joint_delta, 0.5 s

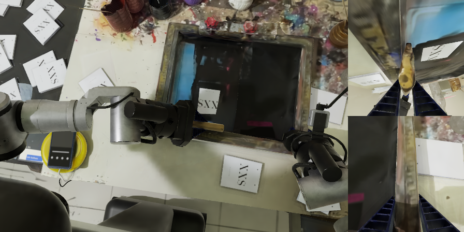R joints 1 -71 27 -94 -43 21 -59, 355 -459 21, 61 1 -79, 1 -100 0, 39. L joints -56 18 -71 -86 47 44 -77, 316 -179 59, 15 -57 -81, 98 2 17, 21. Camera 175 -177 875, 19 10 -98, 16 -98 -7

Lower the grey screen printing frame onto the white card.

R493503505507498496498495 L500501497500502501501479
